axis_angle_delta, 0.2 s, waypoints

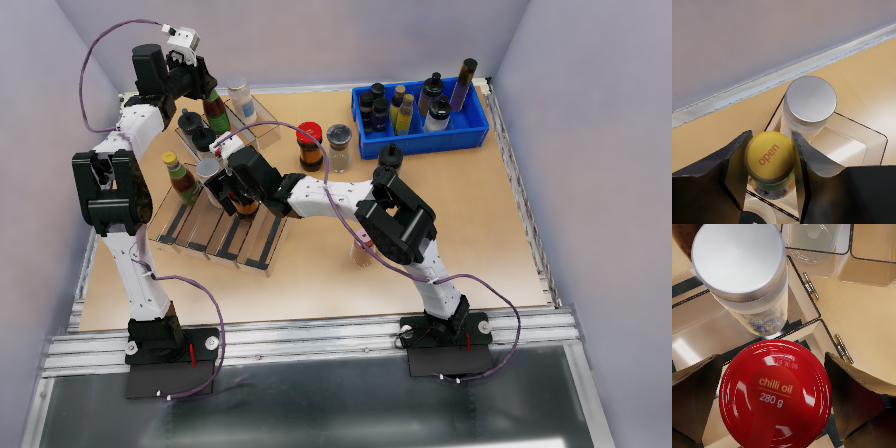R 348 162 112, 60 62 -51, 71 -70 0, 84. L 622 232 194, 85 -42 -32, -44 -90 3, 32. Camera -200 -49 955, 46 -2 -89, -6 -100 0

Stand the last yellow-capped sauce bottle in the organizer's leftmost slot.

right position: -0.7 -1.0 -2.7; rotation: -0.82 0.57 0.07 4.4; gripper: 8.6
left position: 0.0 -0.2 8.5; rotation: -0.01 -1.00 -0.06 5.7; gripper: 1.5
